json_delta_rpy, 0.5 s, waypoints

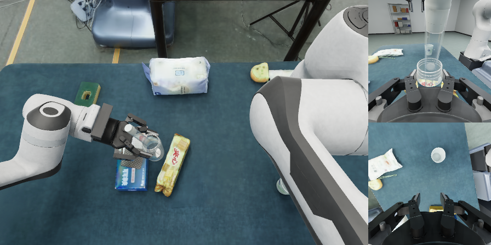R 452 -272 319, 0 0 -100, -94 34 0, 46. L 470 48 170, -24 -91 -33, -97 25 1, 53. Camera 239 -51 868, 39 0 -92, -3 -100 -1

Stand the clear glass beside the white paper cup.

{"right": {"position": {"x": -1.3, "y": 0.1, "z": -1.0}, "rotation": {"roll": 0.0, "pitch": 0.1, "yaw": 0.0}}, "left": {"position": {"x": -13.5, "y": -178.5, "z": -3.9}, "rotation": {"roll": 0.2, "pitch": -0.7, "yaw": -2.1}, "grip": 0.41}}
